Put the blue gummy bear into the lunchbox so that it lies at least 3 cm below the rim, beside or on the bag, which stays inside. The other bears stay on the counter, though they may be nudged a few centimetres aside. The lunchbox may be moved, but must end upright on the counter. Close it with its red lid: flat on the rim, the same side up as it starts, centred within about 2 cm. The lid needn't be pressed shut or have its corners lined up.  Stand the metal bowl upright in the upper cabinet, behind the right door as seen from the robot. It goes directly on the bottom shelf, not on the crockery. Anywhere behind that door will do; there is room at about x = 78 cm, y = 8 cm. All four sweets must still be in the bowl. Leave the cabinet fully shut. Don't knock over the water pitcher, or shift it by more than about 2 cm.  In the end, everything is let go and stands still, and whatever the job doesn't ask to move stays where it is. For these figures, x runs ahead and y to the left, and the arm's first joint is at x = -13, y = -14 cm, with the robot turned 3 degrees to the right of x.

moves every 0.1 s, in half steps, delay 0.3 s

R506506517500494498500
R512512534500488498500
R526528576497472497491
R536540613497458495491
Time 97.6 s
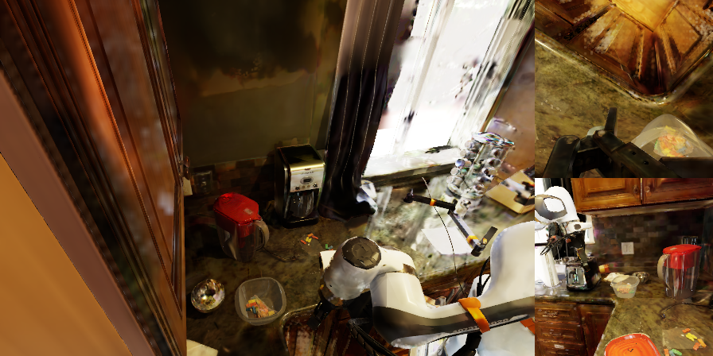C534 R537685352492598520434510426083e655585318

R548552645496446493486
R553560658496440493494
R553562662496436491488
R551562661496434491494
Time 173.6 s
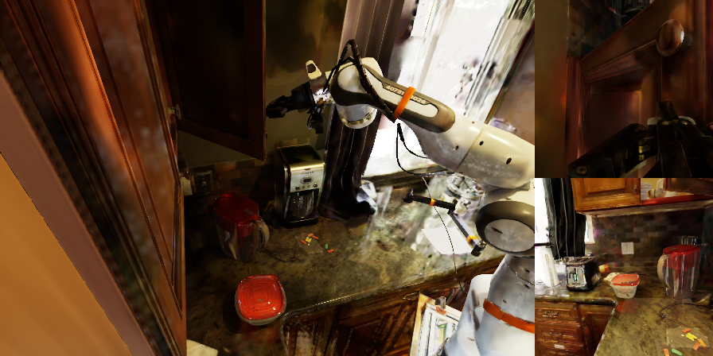C534 R487570437409540512487501401000e624586351

R416514402498508498500
R408512412498508498500
R394510424498508498500
R382504435498508498500
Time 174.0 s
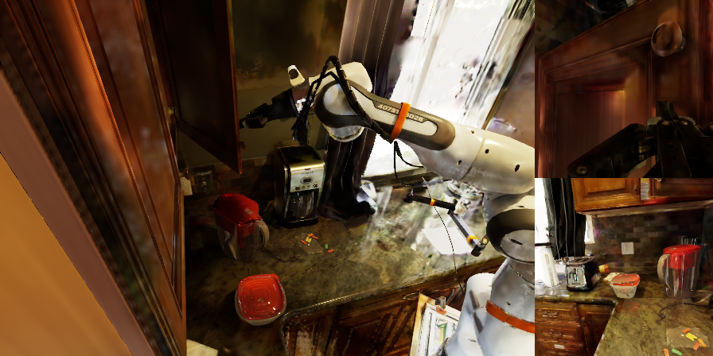C534 R473570418409540511488500401000e622586348

R380500450500508500500
R380496460500508502500
R398494476500508502500
R415492487500508502500
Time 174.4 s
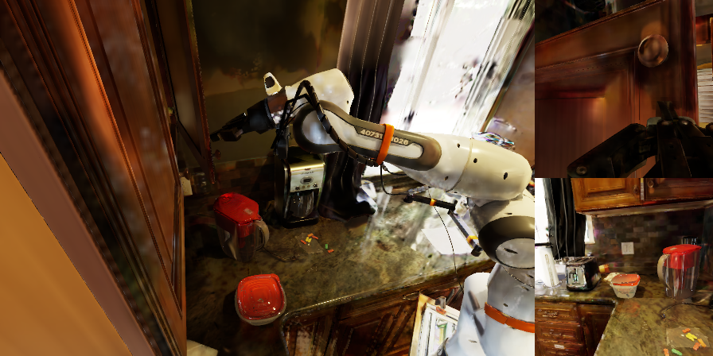C534 R457572403410542511488500401000e613589347

R440490499500508502500
R458490504500506500500
R473492506500506500500
R481494506500506498500
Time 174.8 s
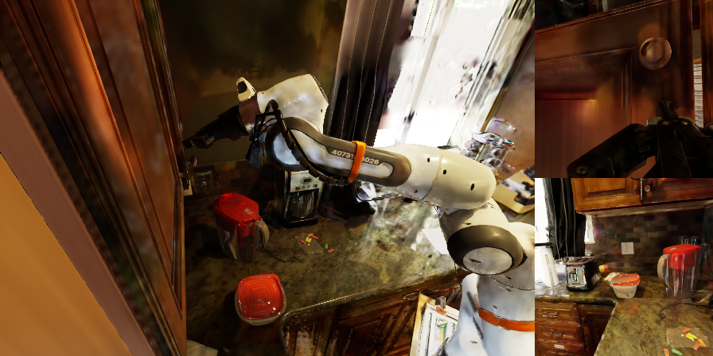C534 R444573398409541512487500401000e603594349

R500500500500500500500
hold
hold
hold
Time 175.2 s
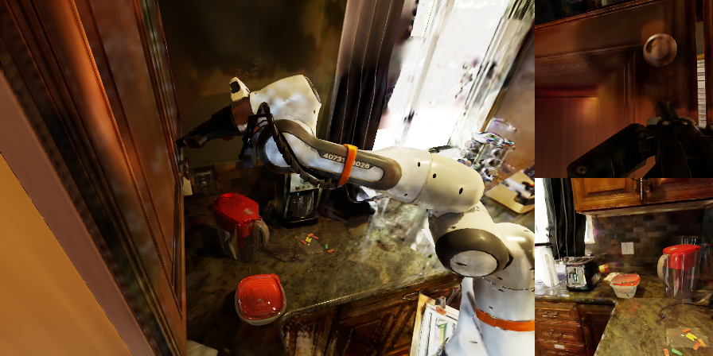C534 R442572398410541512487500401000e599597350

R513502503500500500515
R526502506500500500515
R555500514500500500540
R582500518500500500539
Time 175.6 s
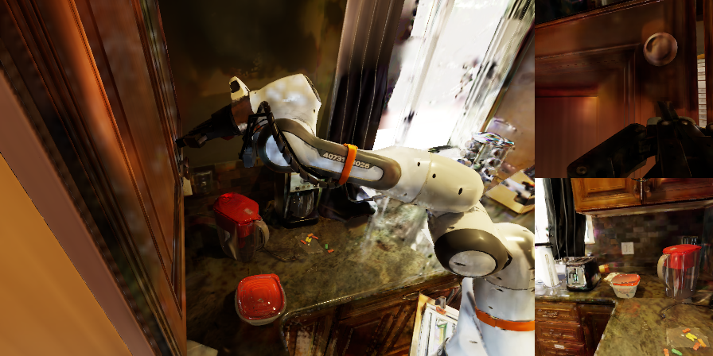C534 R442572398410541512487500401002e600596350

R597502521500500500540
R603504520500500498540
R589508511499498496540
R570512502499498496540
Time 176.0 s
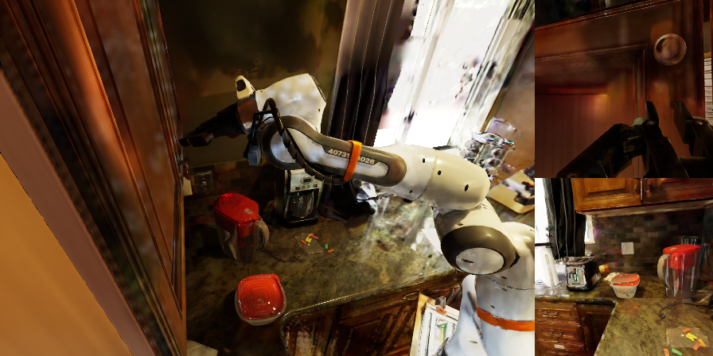C534 R447571402409539513486500401029e604594349

R549514497500500498537
R532516497500500498528
R522514497500500498519
R518510500500500498511
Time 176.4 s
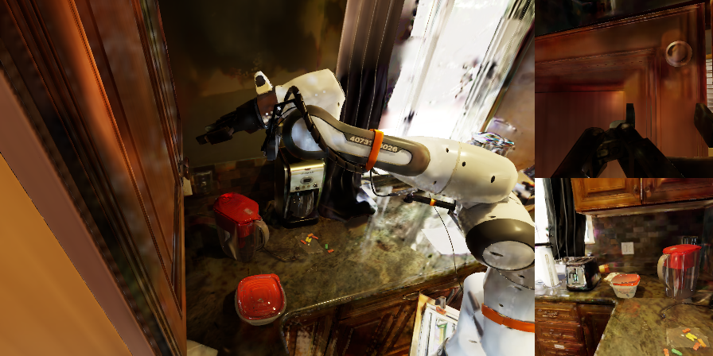C534 R457570404409540512487500401063e612590348

R517506502
R517504502
R517502502
R513502501
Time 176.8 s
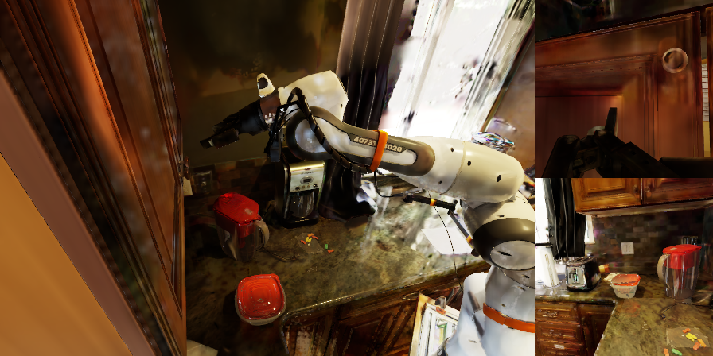C534 R457572403409541512487500401083e614589347

R506502501
R502502500
hold
hold
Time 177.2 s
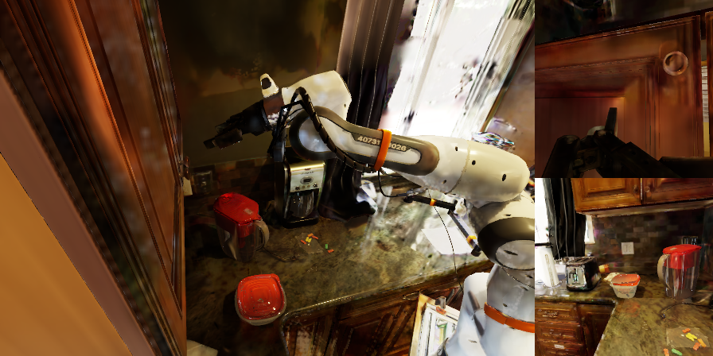C534 R460572403410541512487500401083e616588346

hold
R496498501
R496498501
R496498501
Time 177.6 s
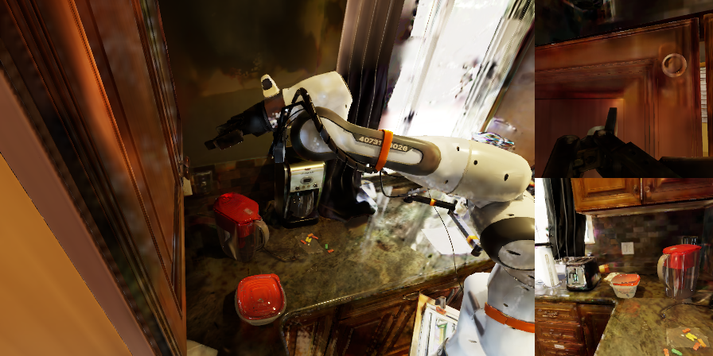C534 R460572403410541512487500401083e616588346

R496498501
R496498501
R496498501
R496498501
R497498503
R497498503
R497498503
R497498503
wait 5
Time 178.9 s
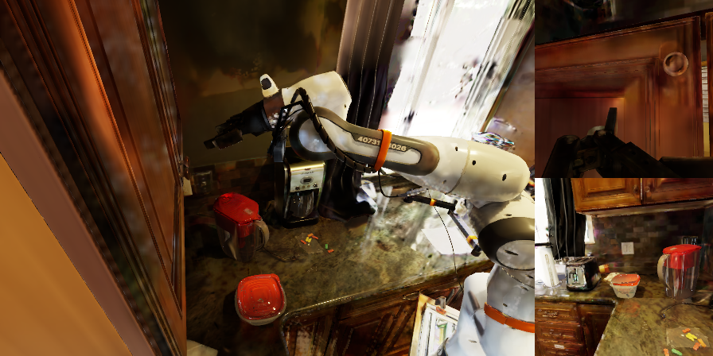C534 R459572403410541512487500401083e616588347

done
